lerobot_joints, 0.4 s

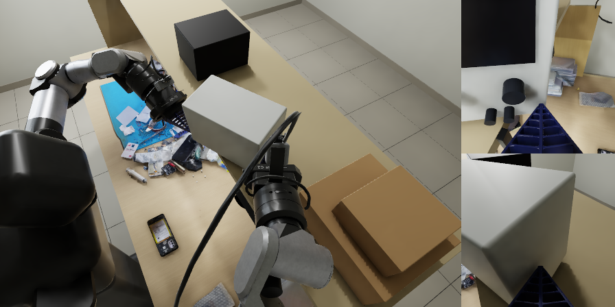R joints -75 -70 21 -86 65 -63 65, 517 -112 539, 48 82 -31, 87 -50 1, 0. L joints -41 87 -7 -112 -43 -51 -49, 391 105 470, 29 -90 -32, -95 -31 0, 0. Camera 261 -369 1060, 28 48 -83, 87 -49 1
{"right_j1.pos": -74.9, "right_j2.pos": -70.1, "right_j3.pos": 21.5, "right_j4.pos": -85.9, "right_j5.pos": 64.7, "right_j6.pos": -62.9, "right_j7.pos": 65.0, "right_grip.pos": 0, "left_j1.pos": -40.5, "left_j2.pos": 86.6, "left_j3.pos": -7.3, "left_j4.pos": -111.7, "left_j5.pos": -42.5, "left_j6.pos": -51.5, "left_j7.pos": -49.1, "left_grip.pos": 0}

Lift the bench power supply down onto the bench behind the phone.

{"right_j1.pos": -75.4, "right_j2.pos": -69.1, "right_j3.pos": 21.7, "right_j4.pos": -86.3, "right_j5.pos": 64.6, "right_j6.pos": -63.0, "right_j7.pos": 65.1, "right_grip.pos": 0, "left_j1.pos": -39.6, "left_j2.pos": 87.0, "left_j3.pos": -6.3, "left_j4.pos": -113.4, "left_j5.pos": -42.2, "left_j6.pos": -50.0, "left_j7.pos": -49.8, "left_grip.pos": 0}
